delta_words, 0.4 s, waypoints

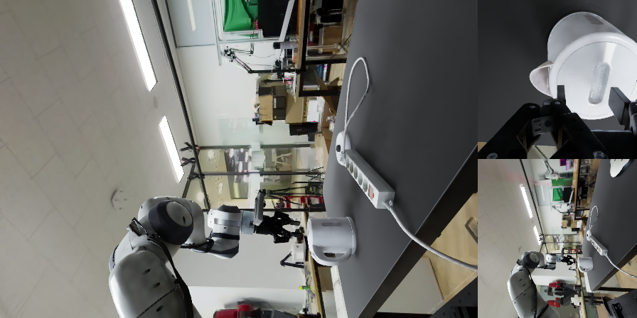R 1083 105 64, 9 99 12, -65 -3 76, 50. Camera 300, 97 -11 -20, 11 99 0

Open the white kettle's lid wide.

R right 10 down 18 near 9 tipnear 7 cw 2 tipleft 6 open 1
